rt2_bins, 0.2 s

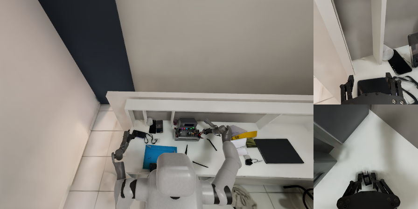R 572 -398 14, 37 35 -86, 69 -72 0, 21. L 465 345 156, 93 -22 -28, -24 -97 -3, 72. Camera -42 74 1228, 62 4 -78, 5 -100 -1

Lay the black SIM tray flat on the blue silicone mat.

0 128 128 128 127 128 129 238 128 128 128 128 128 128 0
